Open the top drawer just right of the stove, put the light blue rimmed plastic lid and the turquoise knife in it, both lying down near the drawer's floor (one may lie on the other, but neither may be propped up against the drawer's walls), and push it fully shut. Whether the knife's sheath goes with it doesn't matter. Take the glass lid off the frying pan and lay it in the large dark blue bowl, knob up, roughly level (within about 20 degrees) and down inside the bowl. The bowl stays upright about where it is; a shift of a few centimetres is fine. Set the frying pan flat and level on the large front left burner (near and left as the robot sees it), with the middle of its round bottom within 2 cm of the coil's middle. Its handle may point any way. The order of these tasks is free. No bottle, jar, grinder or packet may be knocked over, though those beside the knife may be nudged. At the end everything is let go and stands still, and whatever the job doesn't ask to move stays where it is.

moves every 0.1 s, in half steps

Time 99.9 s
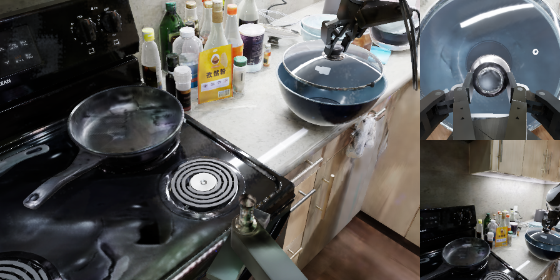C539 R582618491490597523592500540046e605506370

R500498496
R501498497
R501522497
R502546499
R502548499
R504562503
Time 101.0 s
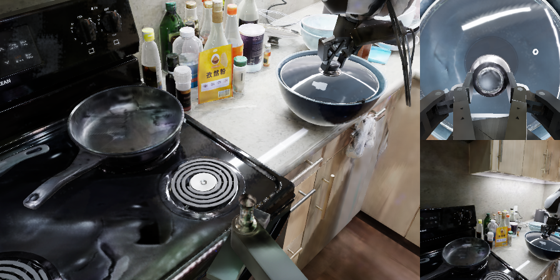C539 R581630489489597521592502540046e603510374

R504534507
R504530507
R505530509
R505530509
R505532509
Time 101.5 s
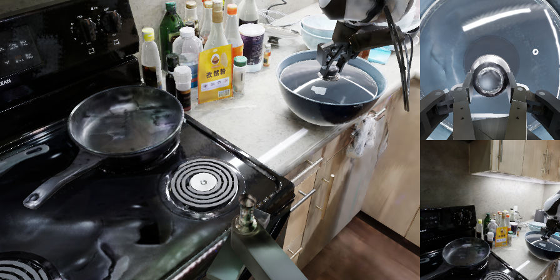C539 R581633489489597521591501540046e603511375

R505528509
R505522509506502499520
R505518509506502499520
R505514509506502499520
R505518502503500498513
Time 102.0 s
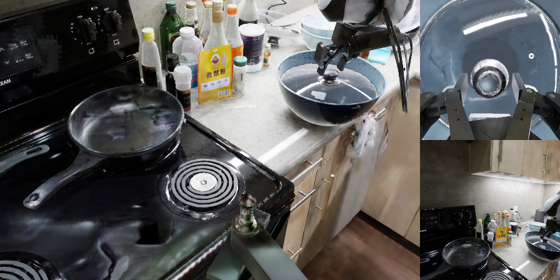C539 R581633491489597523592501540064e602512376

R505524497
R506526494
R506524494
R504520495
R503512498
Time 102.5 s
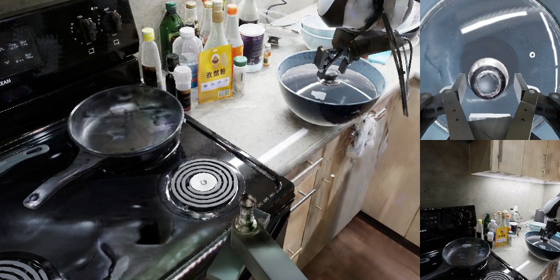C539 R582636490490597524592500540066e602513376

R500504500
hold
hold
hold
hold
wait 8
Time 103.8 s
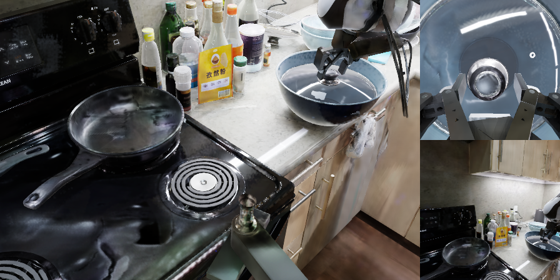C539 R582636490490597524592500540066e602513376

hold
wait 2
R501474493
R500448488
R500414479
R501392469497502499500
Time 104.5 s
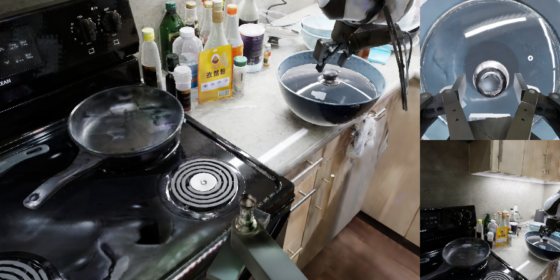C539 R580629491488596525591501541066e603510373

R488390450493508499500
R474398432491514500500
R454434422489518501500
R445468421489520504500
R442492425489522504500
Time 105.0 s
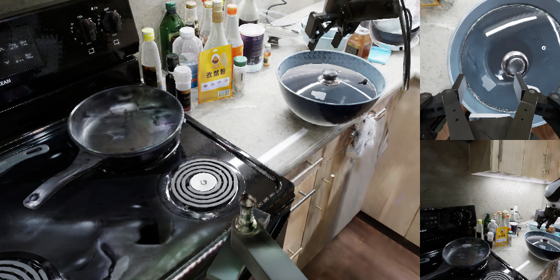C539 R569612482484596523593507535066e605502363

R445508430488522502495
R442512434488522502495
R442510436488522502500
R439508436489524504500
R437506437489524504500
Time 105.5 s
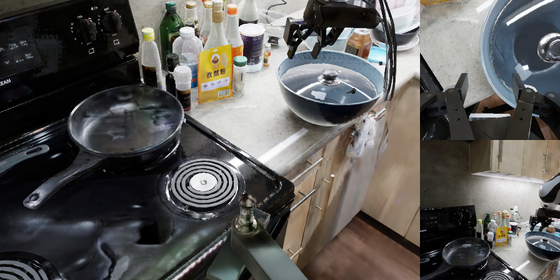C539 R554613472482597518596513523061e602501359

R436506435490524506500
R434506436490524506500
R433506437489524509500
R434506439489524509500
R432506439489524509495
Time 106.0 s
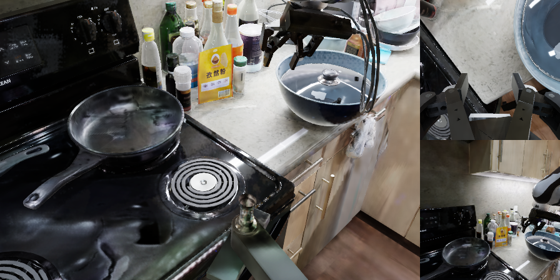C539 R539614462479597515597520511060e599500356

R430506440490526508495
R430506440490526508500
R428506441491526509500
R429508443491526509500
R431508447491526509500
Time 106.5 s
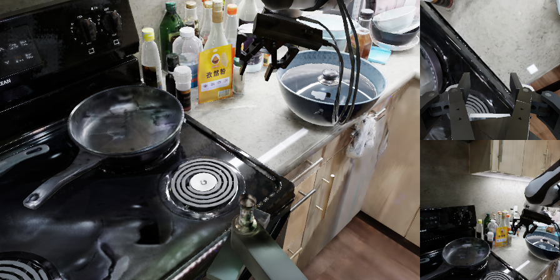C539 R523614451475596512597526498056e596500354

R430510448491526509500
R429510450491526509500
R429514450491526509500
R427522456492524507495
R427530459494522506495
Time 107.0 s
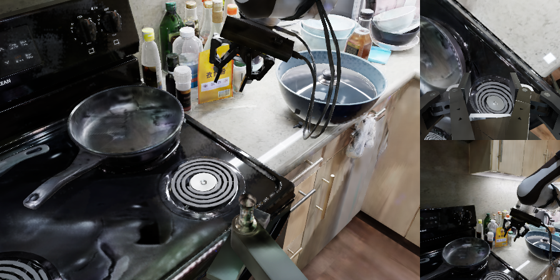C539 R508614440469595509594532485053e593501351

R424536462494522506500
R422546470496520505500
R419556479495518503500
R424558487497516502500
R440550499498512501500
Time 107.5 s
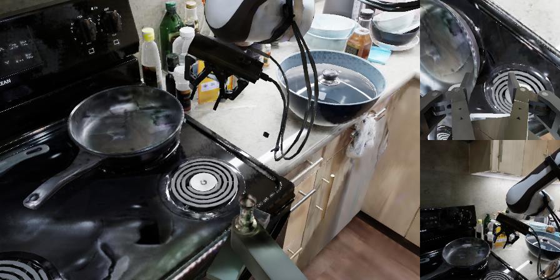C539 R495620431467594508591534478051e587504351

R450548505500510500500
R456544508500508500500
R461542508500508500500
R463540507500508500500
R467536507500508500500
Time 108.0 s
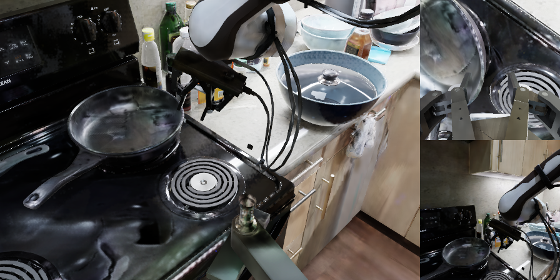C539 R489626430467594508591534477051e582508353

R473534508500508500500
R475530509500508500500
R477528508500508500500
R477528508500506500500
R476528506500506500500
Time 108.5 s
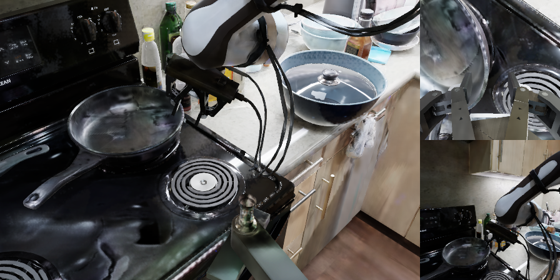C539 R486629430467594508591534476051e579510353

R482524508500506500500
R484520509500508500500
R489516509500508500500
R491516509500508500500
R491514509500506500500
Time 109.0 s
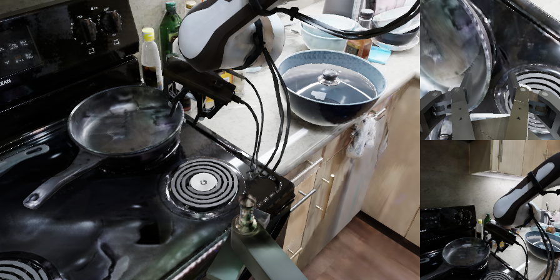C539 R484630430467594508591534476051e578511354

R493516508500506500500
R493514508
R494510506
R497506504
hold
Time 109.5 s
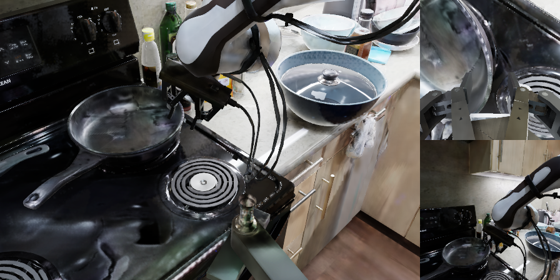C539 R483632431467594509590534473051e576513355

hold
R502496499
R502496499
R503498498
R503498498
R503498498
R503498498
R503498498
R503498498
R503498498
R503498498
R503498498
R503498498
R503498498
R503498498
R500512500
R494524501
R490540503
R484552504
R479556507
R472554511
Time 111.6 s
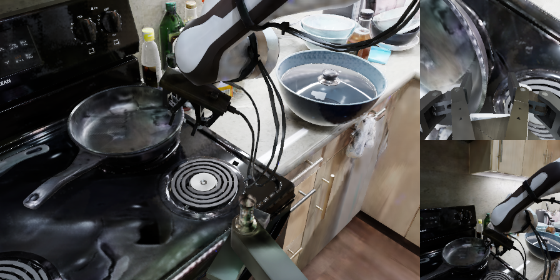C539 R484637430468595509591533473051e575515356

R468546513
R469540515
R473530513502500503460
R477520513502500503460
R479514512502500503460
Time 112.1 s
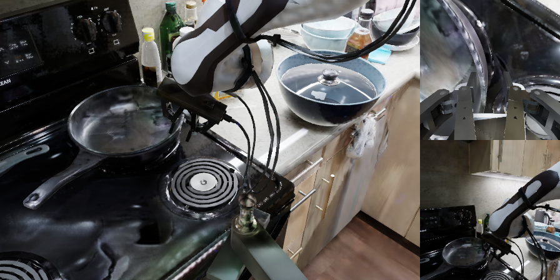C539 R482641431469595509591533473033e572518357

R480512509502500503462
R480512509502500503471
R482512508502500503481
R490516506499500503490
R492516507498500501493
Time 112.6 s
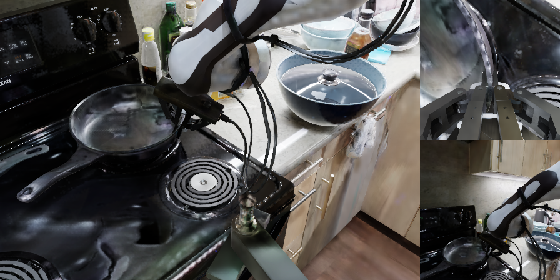C539 R480641431468594510590534474007e572519357

R495516507500500500493
R497516506500500500493
R497516506
R497516506
R497516506
R497516506
R498500505
R500484504
R506466499
R512450493
R522432486
R531416478
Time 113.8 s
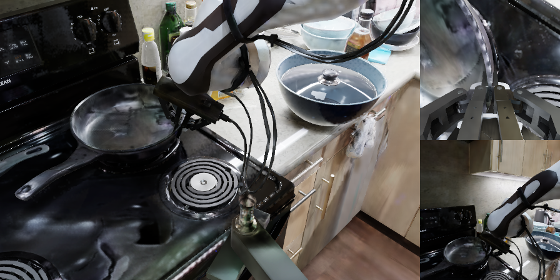C539 R481640431468594509590533473007e572518357

R529418477
R523422480
R516430484
R513438490
R510442492
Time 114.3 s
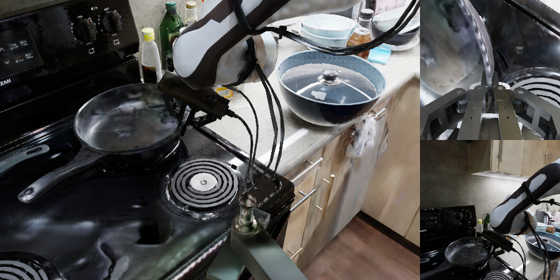C539 R483637429469595509591533473008e575515354

R507444496
R501450497
R497460499
R498476501501500502490
R497494502501500502489
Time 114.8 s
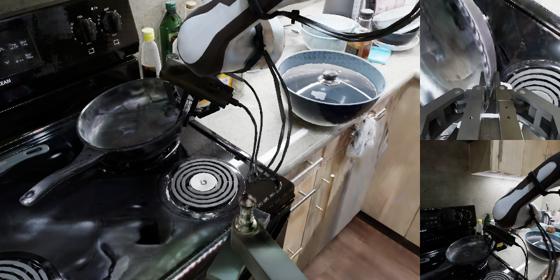C539 R484629428468594509590534473011e578511352

R497504504500500500488
R496508505500500500488
R494508506
R492506507
R492506507
R504504482500490504490
R516500459500482509490
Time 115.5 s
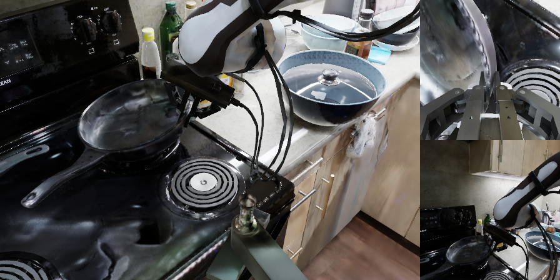C539 R485630427468594509591534475012e579510352

R528496432501472513490
R541492409500466516490
R547484403500466516490
R546476397502464515490
R541470397503462517490
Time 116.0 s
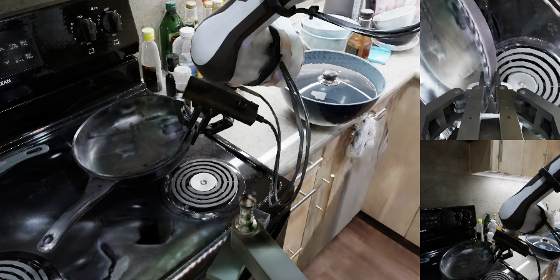C539 R489632413460592501591540492012e585505351

R534470405502466515490
R523472405502464515490
R513476404502464512486
R506480412502466512485
R492484411500466512485
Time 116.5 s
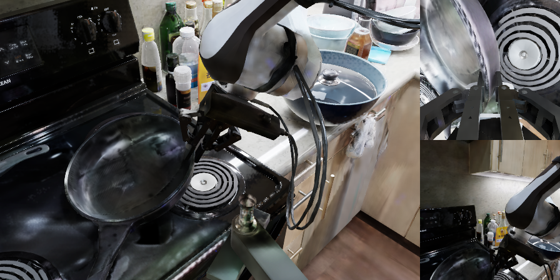C539 R490629396455589492588546513016e590501348

R480486410499466510490
R472486413498466508490
R460488412495466507490
R451488415495466507490
R438490418495466507490
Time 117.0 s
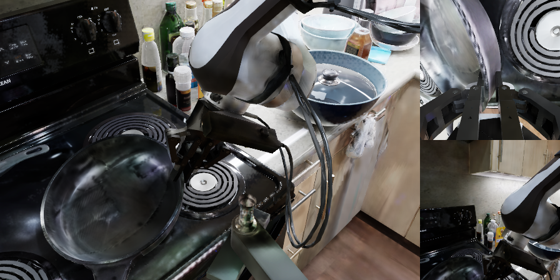C539 R484629381454587484582548530016e589500346

R447492442496474505490
R439498447496476505490
R429504450495474503490
R419506445495472503490
R433508455494478501490
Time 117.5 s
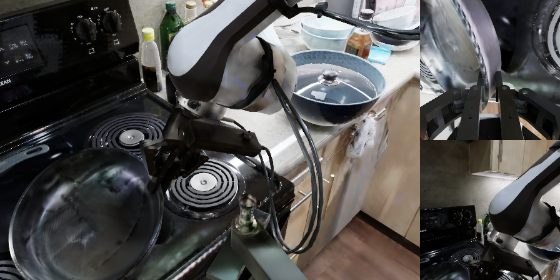C539 R475627373456587478576549542016e586502346

R426512445494476501490
R421518432493474499485
R407524415492470498485
R425524432492478498485
R427524440492480498490
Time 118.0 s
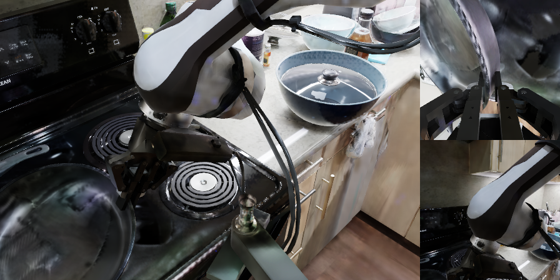C539 R463627363459587472569550553014e580507346

R428522449492478498490
R421520445494474497490
R436518455494482497490
R432522451494482497490
R428524449494480497490
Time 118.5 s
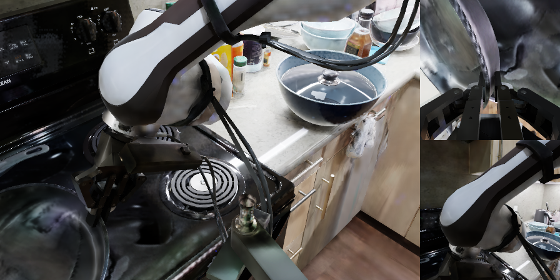C539 R452628355463587466561550561014e573513347

R427524447494478497490
R423536452494480497490
R427546460494482497490
R444546474495488496490
R453552485495492496490
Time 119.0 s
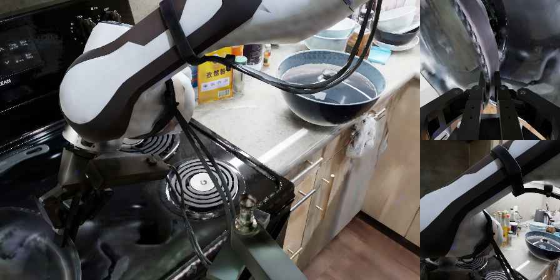C539 R441631347467586462554550568013e565521347

R460552495495496496490
R468552500
R473548501
R481548499
R485548497
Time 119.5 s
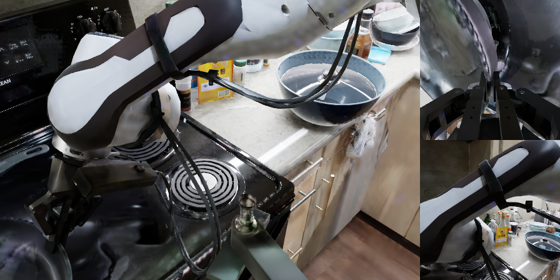C539 R436635347468586461553551568011e561527348

R489548497
R493550495
R494552494
R496552493
R498550492498498497532
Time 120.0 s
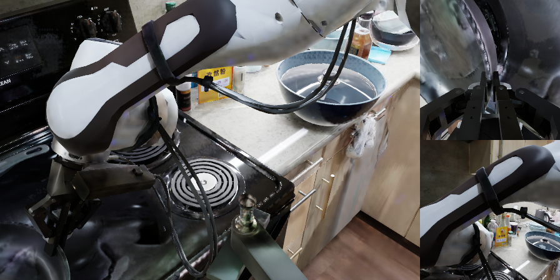C539 R436637347468586460553551567010e560529349

R498546492498498497532
R500544491498498497531
R502546492500498496522
R505548493500498496513
R506548494
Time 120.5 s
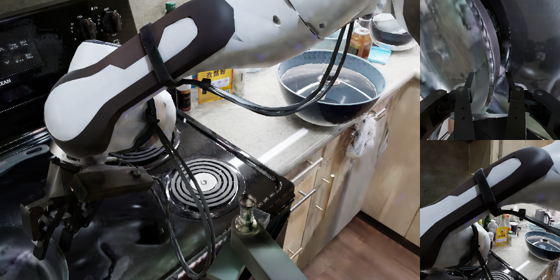C539 R435638347468586460553551567042e559530348

R503544498
R501530502
R497514504
hold
R498494501
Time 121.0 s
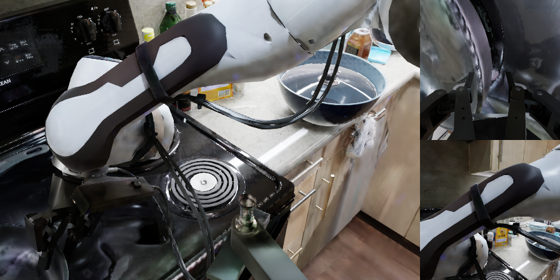C539 R435643346469586460554551567042e558533349

R502492499
R504496500
R506498499
R507498501
R507498501
R506498499
R506498499
R506498499
R506498499
R506498499
R506498499
R504498500
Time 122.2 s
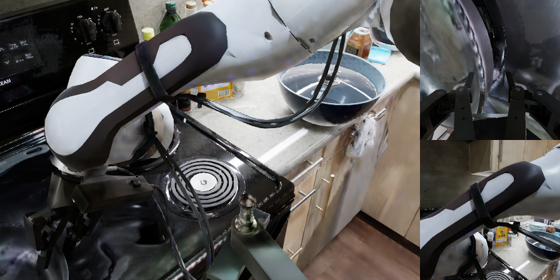C539 R435643346469586460553551568042e558533349

hold
hold
hold
R509476511
R517452523
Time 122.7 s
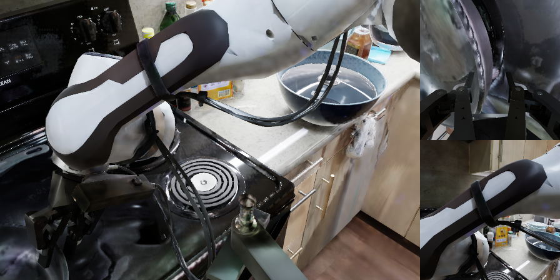C539 R435641347469587461553550568042e559531349

R529424536498502501500
R541406541
R563396543496506497500
R576394542494510497500
R596394540494518497500
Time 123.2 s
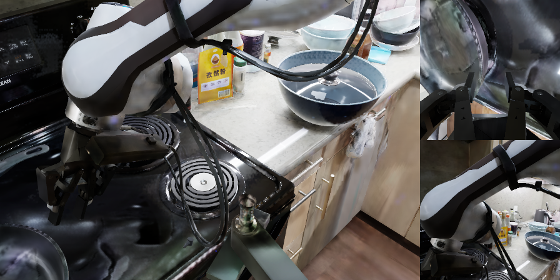C539 R442625357466587464555550567042e568520349

R608394538494524497500
R619394537494530497500
R622394538494532497500
R622394538494534497500
R619394537493536499500
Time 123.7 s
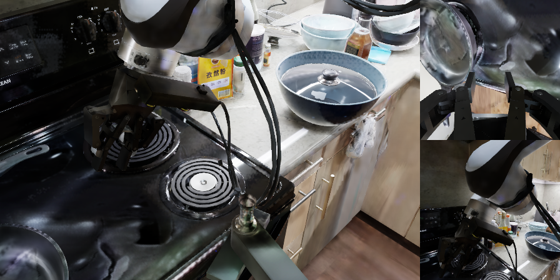C539 R461606368461587470566549557042e585503344

R586424519493526499500
R553454500493516499500
R522482486492508498500
R502496483492506498500
R492500486491504500500
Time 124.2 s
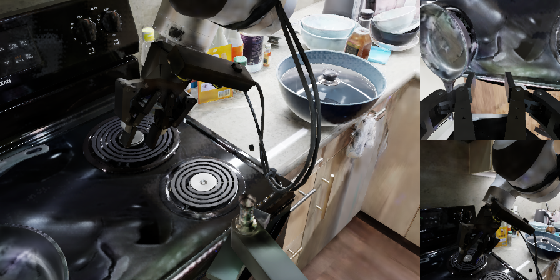C539 R471599371459587473571549550042e595496339

R489496488493502499500
R488496491
R488496495
R488494500
R489496504
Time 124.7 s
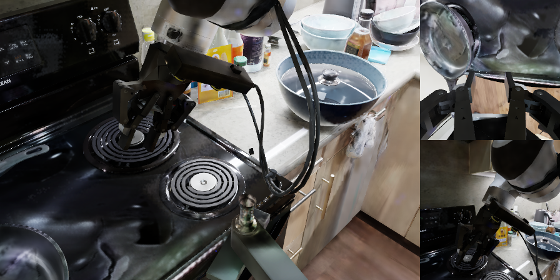C539 R471599369459586471571550549042e595496339

R491498505
R494502506
R496502505
hold
hold
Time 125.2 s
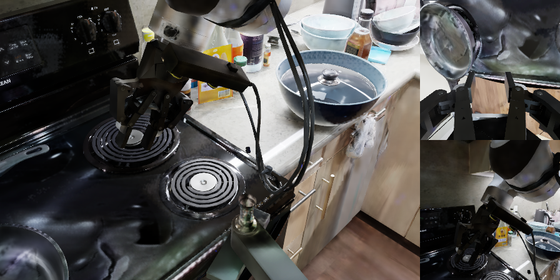C539 R469599370459586470571551548042e594497340

hold
hold
hold
hold
hold
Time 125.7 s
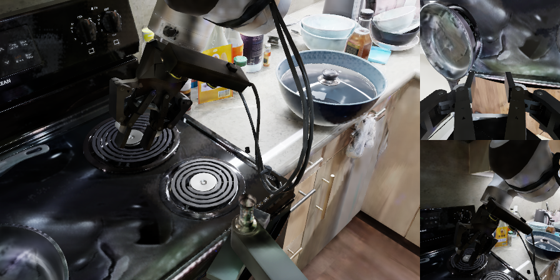C539 R469599370459586470571551548042e594497340

hold
hold
hold
hold
hold
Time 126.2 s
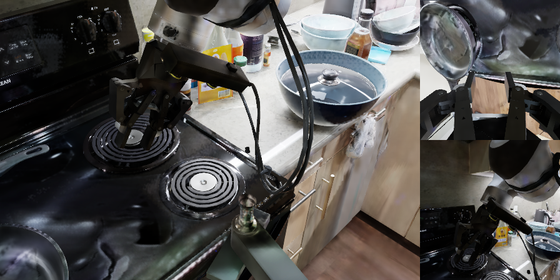C539 R469599370459586470571551548042e594497340

hold
hold
hold
